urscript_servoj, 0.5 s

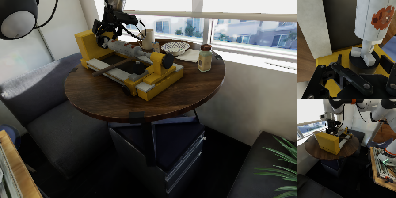R joints 150 -53 -121 -70 -17 96 -64, 664 161 113, -28 37 -89, -95 6 32, 86. Camera 218 -588 370, 54 59 -60, 67 -73 -11
servoj([2.6110, -0.9298, -2.1197, -1.2197, -0.3024, 1.6688, -1.1102])
rq_move(8)

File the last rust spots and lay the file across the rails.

servoj([2.0620, -0.6475, -1.7613, -1.8302, -0.2977, 2.1570, -1.1051])
rq_move(9)
